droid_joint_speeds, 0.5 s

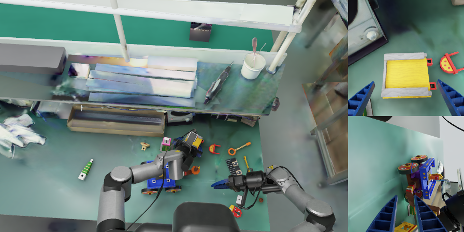R joints -45 -70 76 -78 21 -57 -117, 296 -160 150, -10 86 -50, 12 51 85, 27. L joints -62 25 -76 -73 19 44 27, 526 -38 106, 64 -30 -71, -43 -91 0, 102. Camera 57 56 1356, 45 1 -89, 6 -100 2

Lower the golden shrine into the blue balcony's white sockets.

[0.00, 0.00, 0.00, 0.00, 0.00, 0.00, 0.00, 0.73, -0.03, -0.16, -0.02, 0.34, 0.05, -0.18, 0.07, 0.00]
